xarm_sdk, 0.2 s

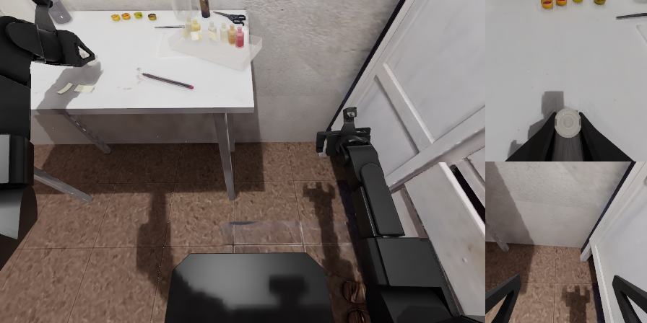R 614 -281 -178, 85 -10 -51, -2 -99 16, 99. L 711 423 27, 75 -10 -66, -12 -99 1, 24. Base. Camera 217 22 321, 51 0 -86, -1 -100 0
right.set_servo_cartesian([614.4, -280.7, -178.3, 162.9, -57.6, 13.6])
right.set_gripper_position(845)
left.set_servo_cartesian([711.2, 422.6, 27.0, 179.0, -49.0, -6.1])
left.set_gripper_position(203)
base.move(0.0, 0.0, 0.0)

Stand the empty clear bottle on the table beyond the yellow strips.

right.set_servo_cartesian([614.3, -280.7, -178.5, 162.9, -57.5, 13.5])
left.set_servo_cartesian([710.9, 423.1, 23.9, 178.9, -48.9, -6.0])
left.set_gripper_position(88)
